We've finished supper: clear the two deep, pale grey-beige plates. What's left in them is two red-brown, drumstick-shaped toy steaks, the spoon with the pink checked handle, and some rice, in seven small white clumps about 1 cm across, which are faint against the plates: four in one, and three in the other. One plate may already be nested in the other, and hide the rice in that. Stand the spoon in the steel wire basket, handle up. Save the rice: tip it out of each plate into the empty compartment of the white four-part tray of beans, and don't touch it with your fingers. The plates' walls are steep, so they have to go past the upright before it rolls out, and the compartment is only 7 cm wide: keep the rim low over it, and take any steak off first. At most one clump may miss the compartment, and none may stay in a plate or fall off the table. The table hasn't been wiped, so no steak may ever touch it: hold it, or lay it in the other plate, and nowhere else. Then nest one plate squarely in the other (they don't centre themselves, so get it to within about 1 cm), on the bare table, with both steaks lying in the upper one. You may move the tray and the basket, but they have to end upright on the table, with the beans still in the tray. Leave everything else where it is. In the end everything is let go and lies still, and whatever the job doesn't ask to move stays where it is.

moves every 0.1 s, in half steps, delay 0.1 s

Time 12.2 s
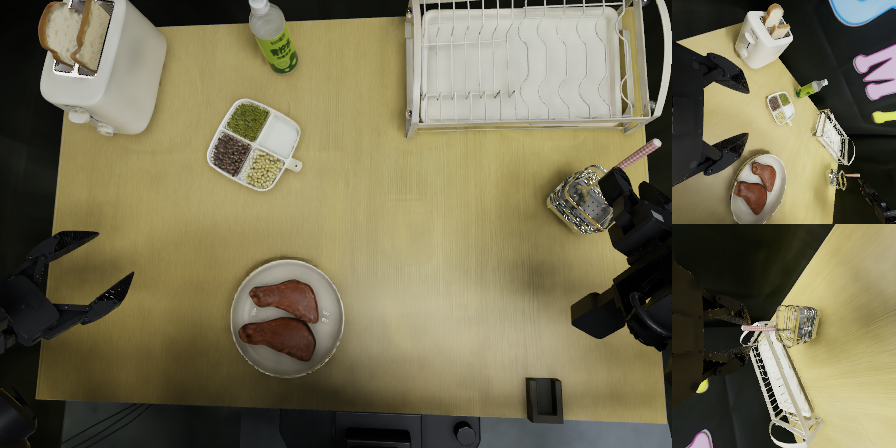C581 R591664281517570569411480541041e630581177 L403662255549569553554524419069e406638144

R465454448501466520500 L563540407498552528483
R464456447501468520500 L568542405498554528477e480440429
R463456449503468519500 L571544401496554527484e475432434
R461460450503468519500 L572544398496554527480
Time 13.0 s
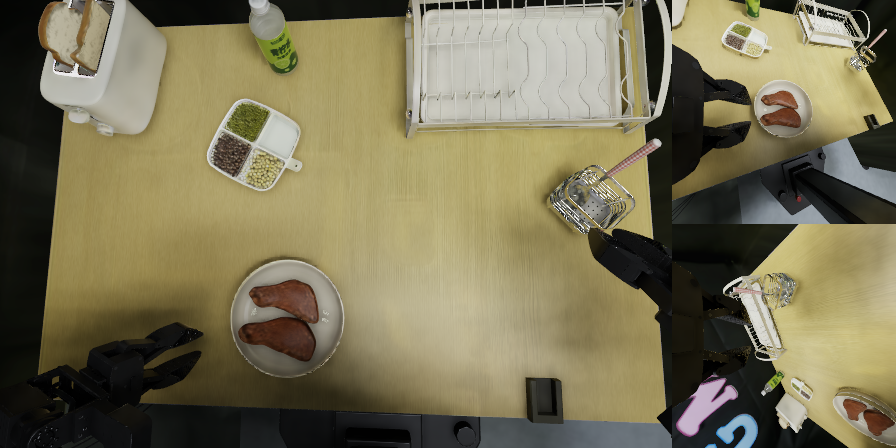C581 R571649260459565564413451493041e626557154 L430680217541590515470529409029e403620123

R500494500 L578558415497546521500
L551534450498526510500
L527506482499508498500
hold
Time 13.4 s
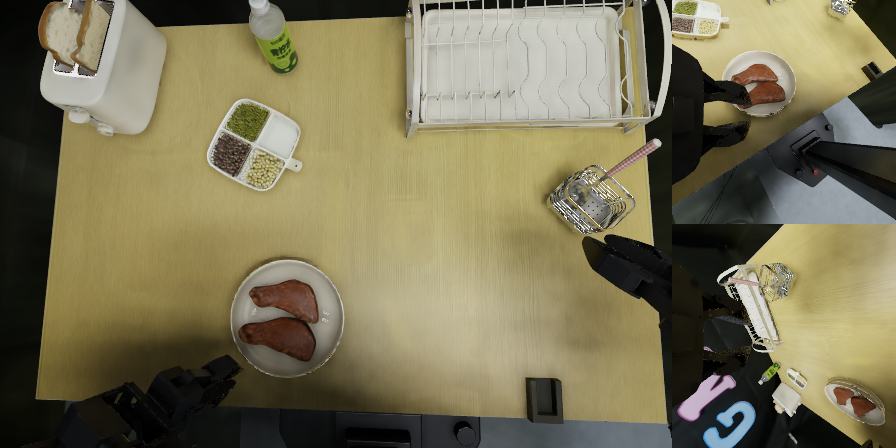C581 R571648260457564564413451492041e625557153 L439687206535594506450524417028e404616120

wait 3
L518512491495484485500
L531522482490468471500
L534532474486460469500
L536532473485460467500
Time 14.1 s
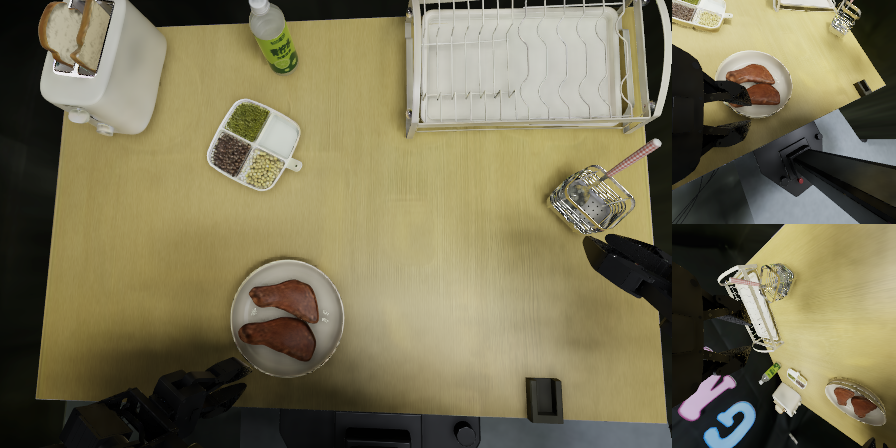C581 R571648260457564564413451492041e625557153 L445690204548587509470526408028e408615117

L533538485490478480500e511494490
L528546497495494496500e488504508
L525536501
L521526501
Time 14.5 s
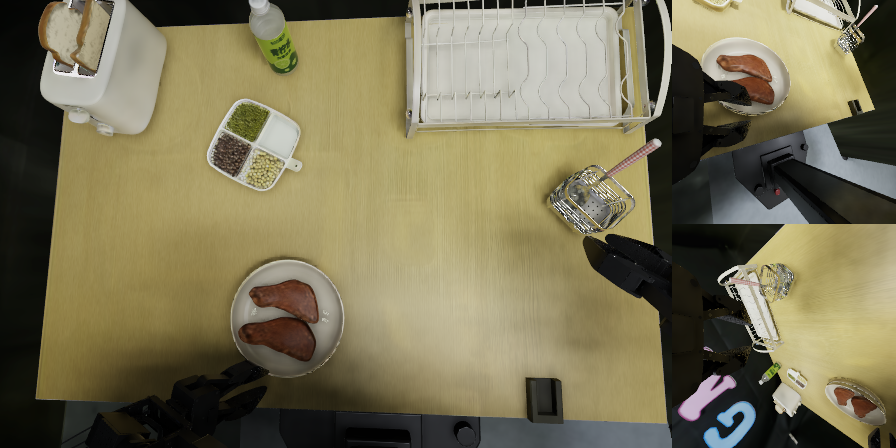C581 R571648260457564564413451492041e625557153 L451698202554583511481524405028e411616115

L515524503
L515524503e488506511
L511514503e484500508
L504506498
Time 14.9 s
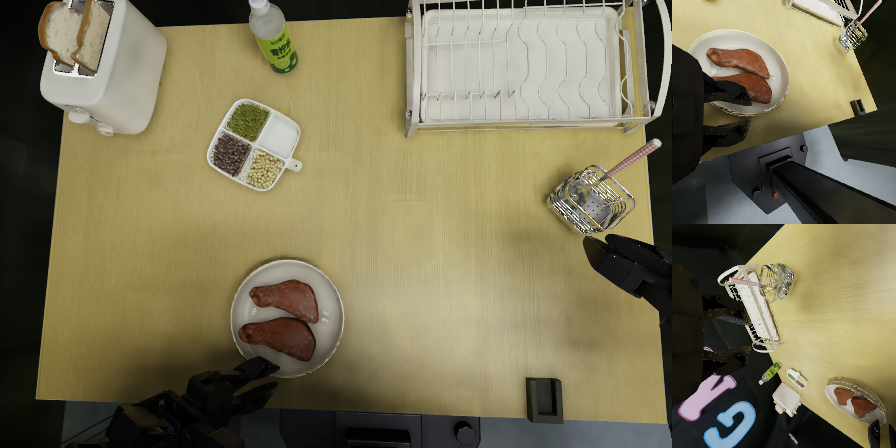C581 R571648260457564564413451492041e625557153 L454702203554583511482525405028e411617117

L499502498500500500472
L497502499500500500472
L497502499498500501481
hold
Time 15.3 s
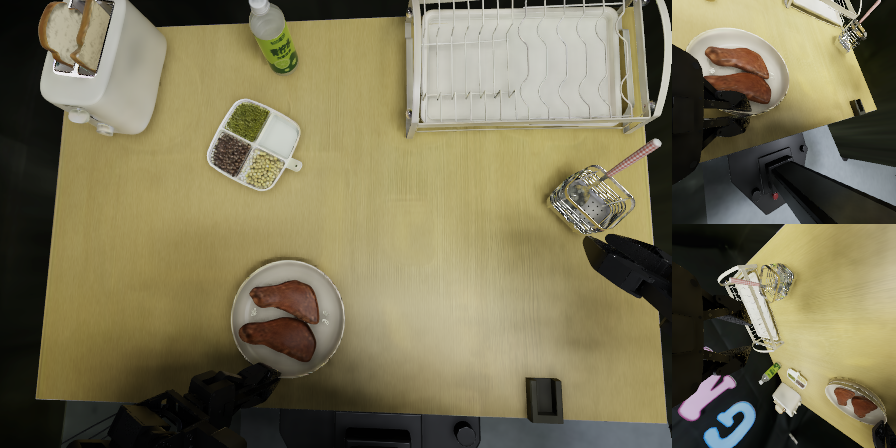C581 R571648260457564564413451492041e625557153 L454702203554583511482524405003e410617117

hold
hold
hold
L500480500
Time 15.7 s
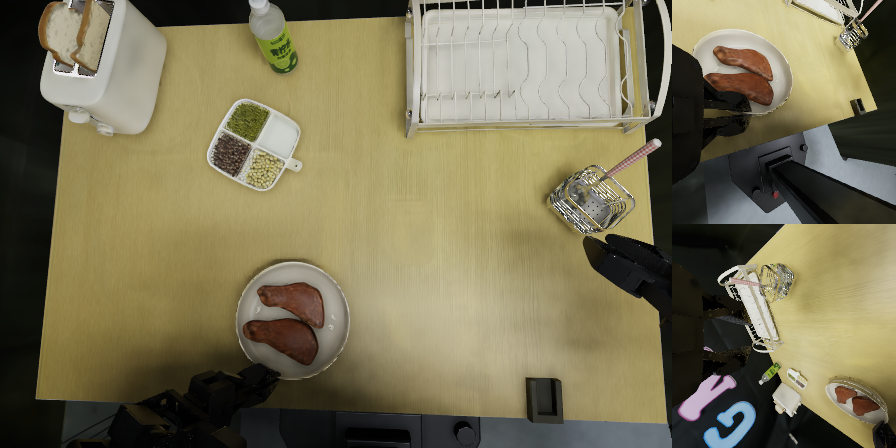C581 R571648260457564564413451492041e625557153 L454702203554583511482524405003e410617117

L500462500
L502450504
L502450504
L502468504e490482494
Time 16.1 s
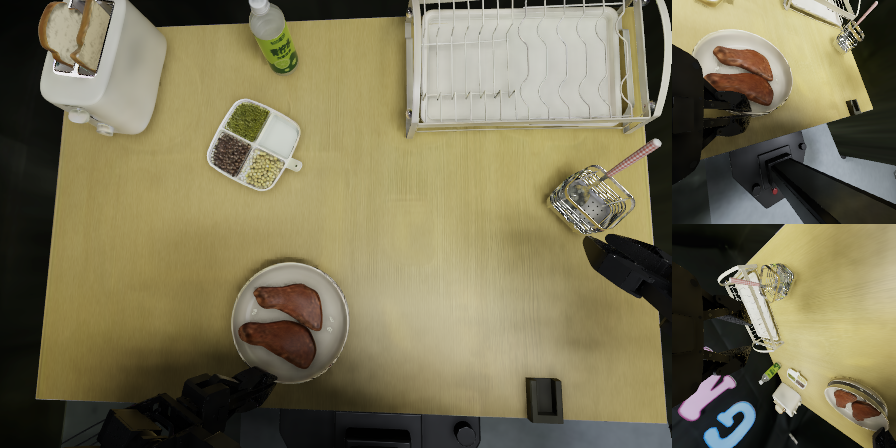C581 R571648260457564564413451492041e625557153 L453694202554584510481523405003e409615116

L502486504e490488498
L501496502
L504496503
L504496503
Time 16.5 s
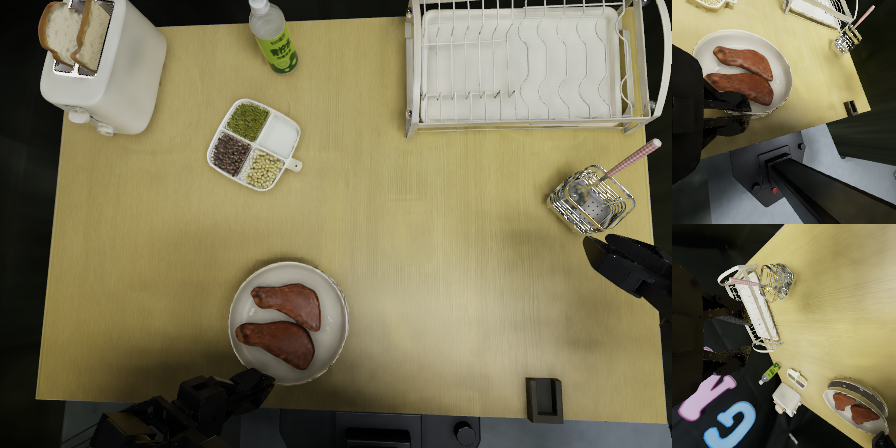C581 R571648260457564564413451492041e625557153 L453693203554584510481523405003e408613115

L504496503
L503496501
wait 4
L463486524503480501497
L424474545501460502497
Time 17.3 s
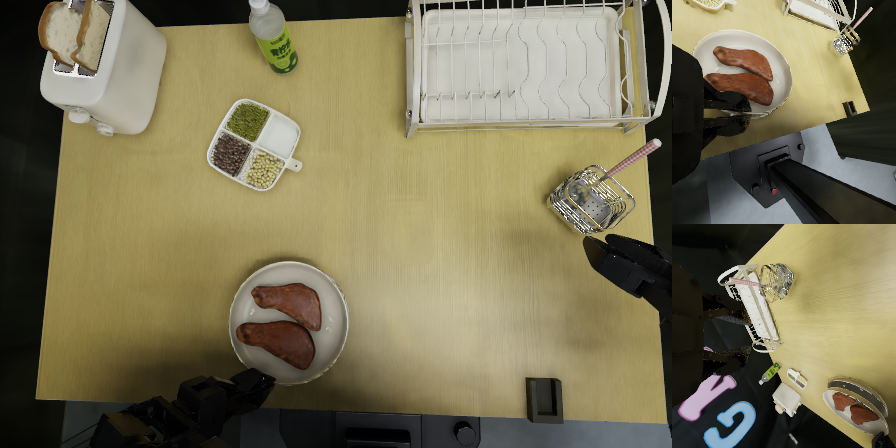C581 R571648260457564564413451492041e625557153 L452691205554583514486525404003e409613115

L397488557499456503497
L394502561501462502497e483506511
L390512565502464504497e472512523
L392516562500468504497
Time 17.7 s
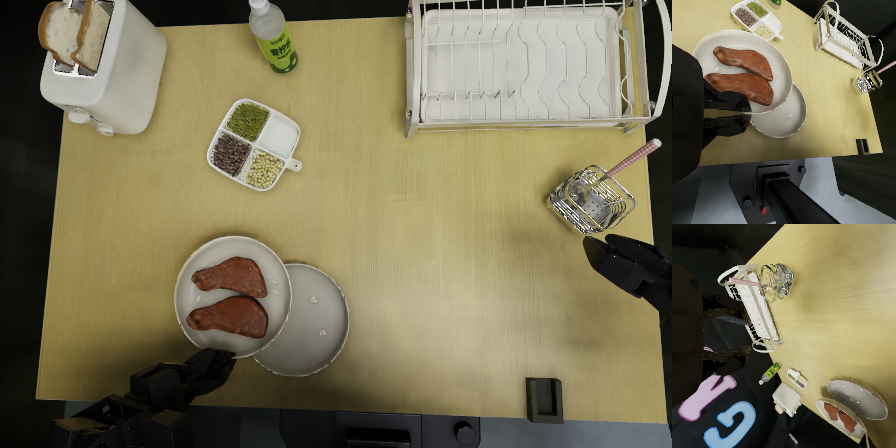C581 R571648260457564564413451492041e625557153 L431690217547583529515525404003e410615116

L396520564499466503497
L396524569501466502497
L412530565501468502497
L424536559501468502497
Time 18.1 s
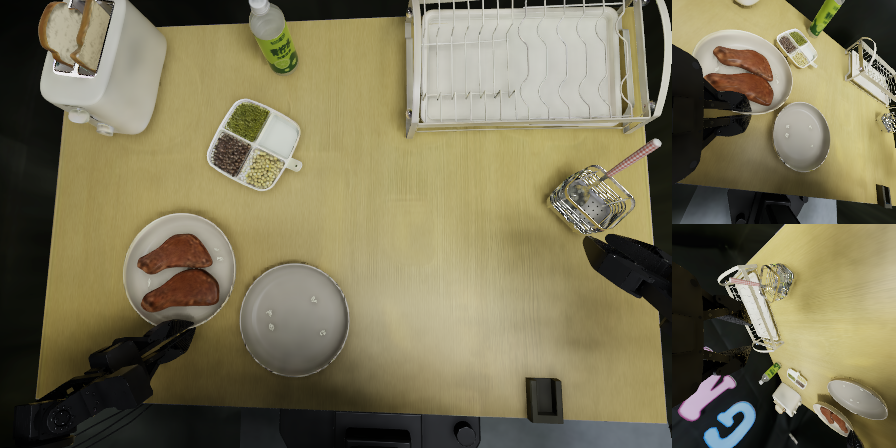C581 R571648260457564564413451492041e625557153 L411695230538584539537525411003e407621122

L460546536500478500497
L488554515500490500497
L502544504
L503530501
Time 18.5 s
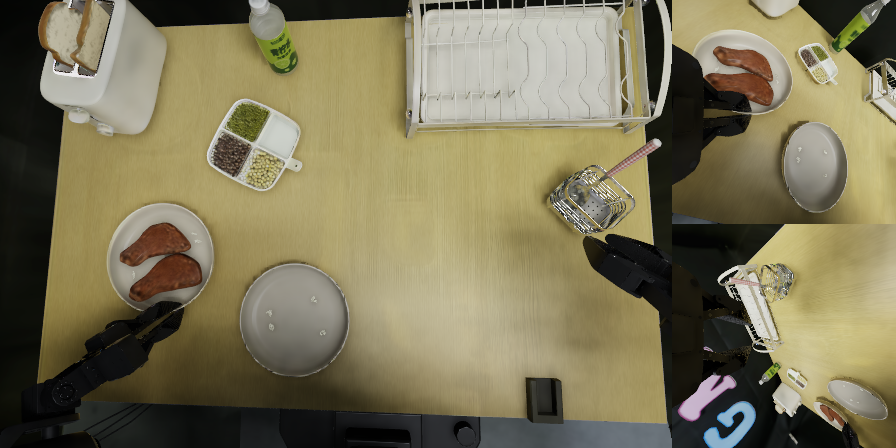C581 R571648260457564564413451492041e625557153 L406704234534584543546525415003e407626126

L500514500
L500506500
L498502501500500500525
L498502501500500500525
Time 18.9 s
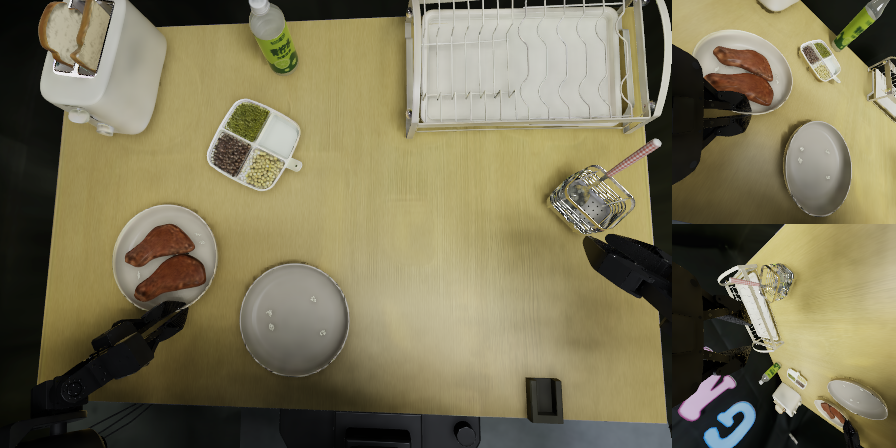C581 R571648260457564564413451492041e625557153 L406706235534584543546525415007e407627127

L497502499498500501520
L496504497498500501508
hold
hold
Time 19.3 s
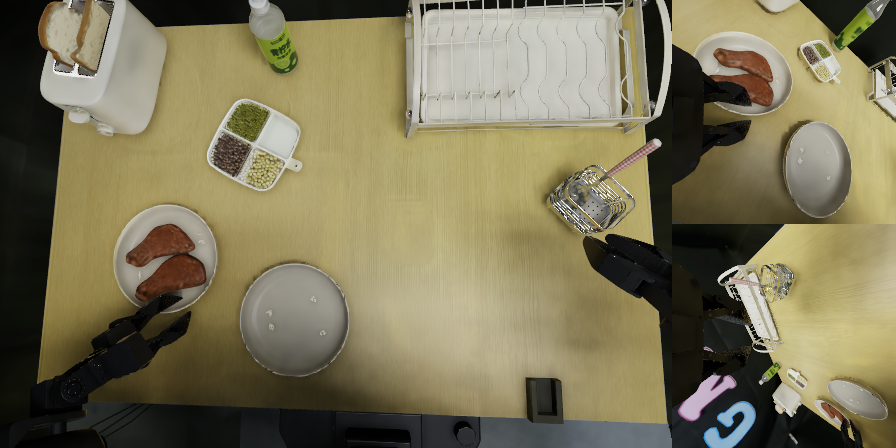C581 R571648260457564564413451492041e625557153 L406706235534584543546525415026e407626126

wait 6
L494484492
L487466484
L478448475
L475440468
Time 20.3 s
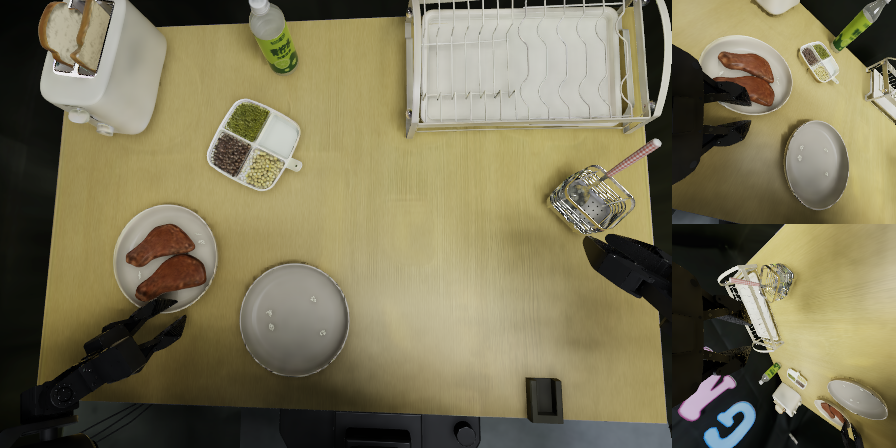C581 R571648260457564564413451492041e625557153 L404700232534584542546524415027e407624125

L481462480
L490488494
hold
hold
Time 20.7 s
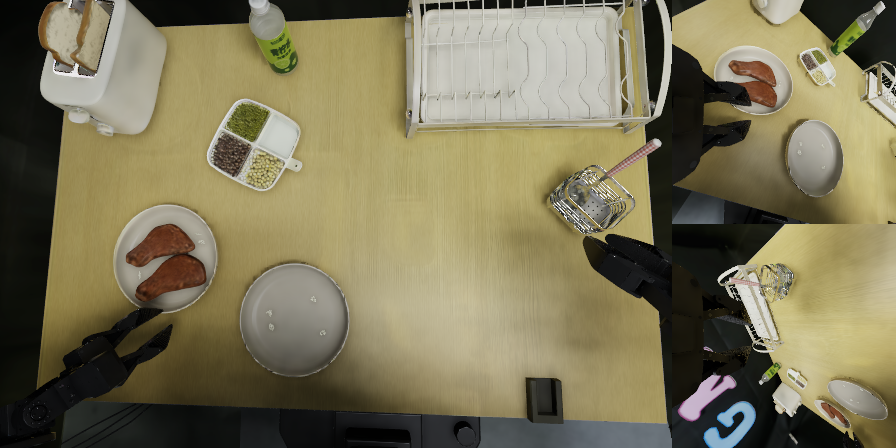C581 R571648260457564564413451492041e625557153 L402696229534584543546525415027e407622122

L506498504e500500500
L525496523505508497500e491504509
L555492546512518496500e477510525
L581488566516528496500e462514540
L609482577518536495500e449514555
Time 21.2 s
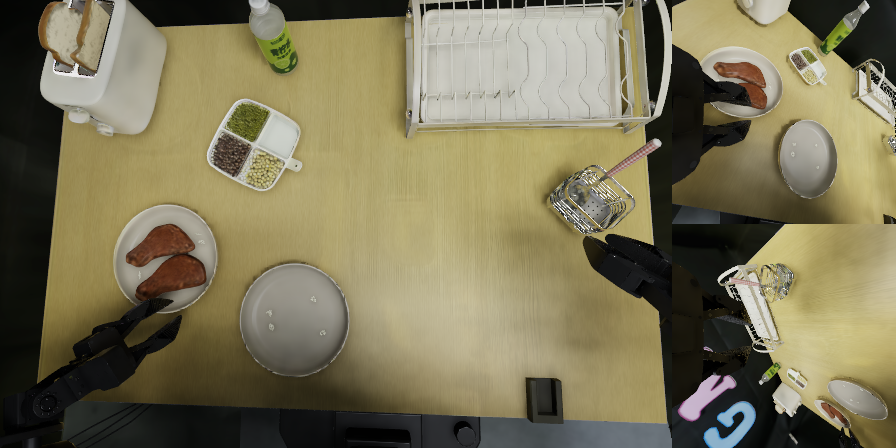C581 R571648260457564564413451492041e625557153 L411694237540580544537530412027e403623127

L629478576520542494500e442514570
L645474565521550494500e437508579
L653474545520554494500e434500590
L650480522518554495500e431490598
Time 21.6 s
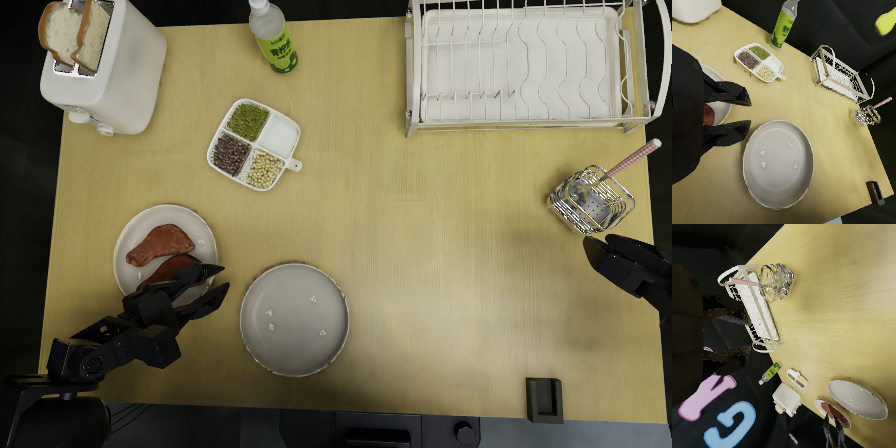C581 R571648260457564564413451492041e625557153 L439689251557572539509542410027e391624142

L641486495514556497500e433478602
L620496468509556500500e436464602
L592506447506554504500e439450601
L558518428503550505500e444436593
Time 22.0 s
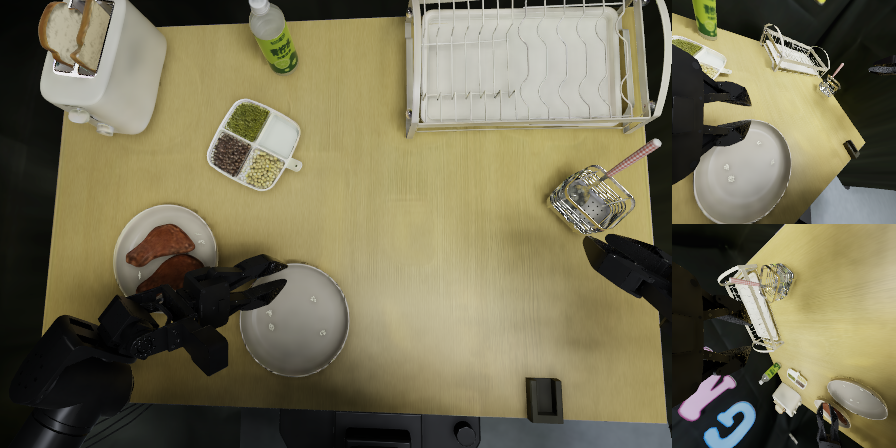C581 R571648260457564564413451492041e625557153 L464687247570569521475550417027e378617161

L523528417498544510500e451426585
L487534412496538513500e459416575
L459532411491532513500e466410565
L432530416489524517500e473406552
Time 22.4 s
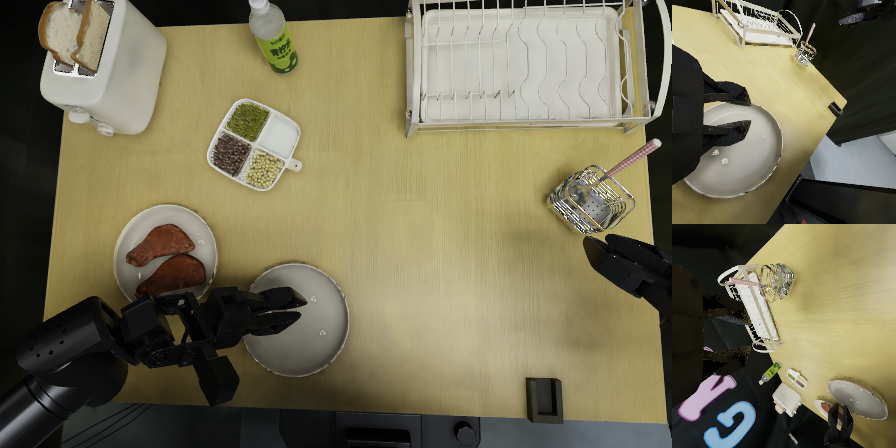C581 R571648260457564564413451492041e625557153 L464692230568573500450546427027e369601176

L414526425489518517500e482406539
L408518435489512517500e487412527
L405510445490506516500e493418517
L414502454491502513500e496426509
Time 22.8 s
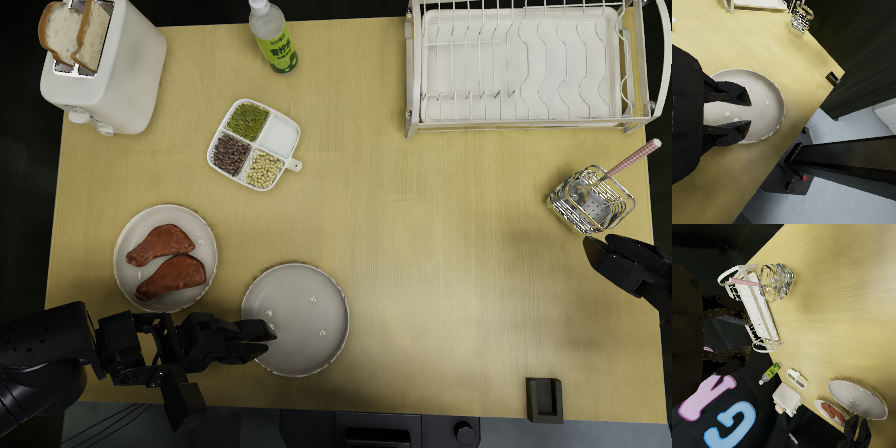C581 R571648260457564564413451492041e625557153 L447696216559580488438535429027e366585183

L427500463493500513500e498442505
L446498474496498509500e501458502
L469496484e500476500
L487498493e500492500
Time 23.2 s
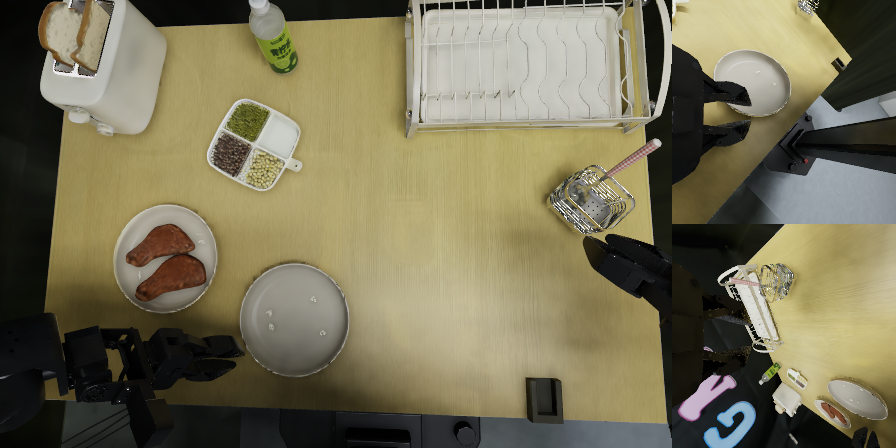C581 R571648260457564564413451492041e625557153 L436696210554583486437528428027e366575184

hold
hold
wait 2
L516524496
L530546493
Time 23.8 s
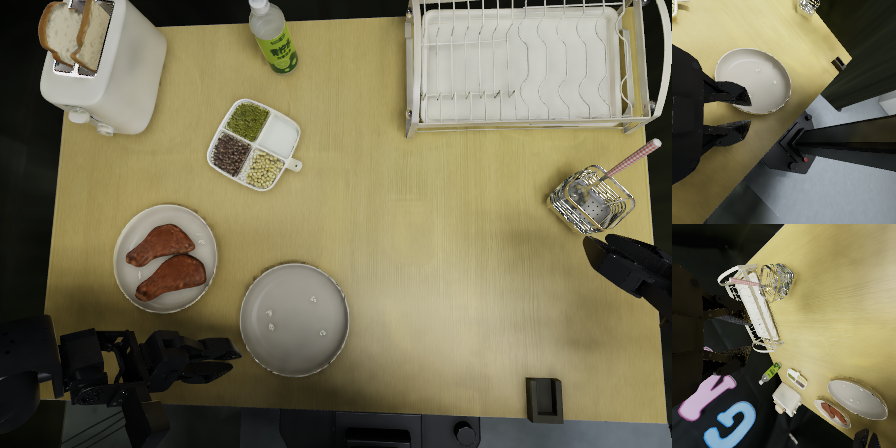C581 R571648260457564564413451492041e625557153 L436697211553584486437528428027e366577183

L537548490
L531542491
L523532493
L521524492
